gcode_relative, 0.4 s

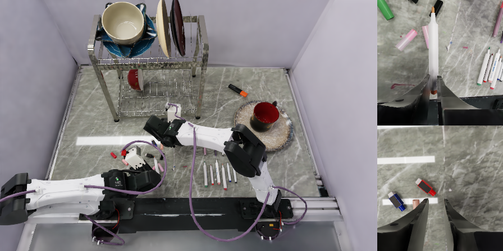R 299 68 64, 68 -1 -73, -4 -100 -2, 25. L 116 120 71, 66 -25 -71, 25 -82 52, 12. Camera -172 20 956, 50 -3 -87, -1 -100 2

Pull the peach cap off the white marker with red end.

T1 G91 G1 X12.7 Y-56.2 Z5.5 A-0.5 B0.4 C-4.9 S24.2
T2 G91 G1 X9.4 Y-21.9 Z-3.6 A15.5 B0.4 C-5.6 S0.0
